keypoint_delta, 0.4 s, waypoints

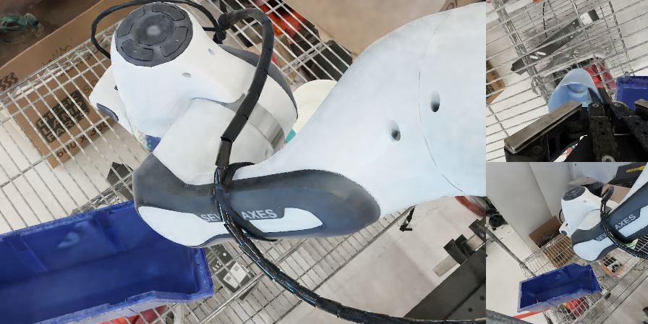R -89 742 350, -4 100 9, 27 10 -96, 5. Camera 864, 0 90 44, 100 0 0

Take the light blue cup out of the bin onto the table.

R492539535504500495502499506
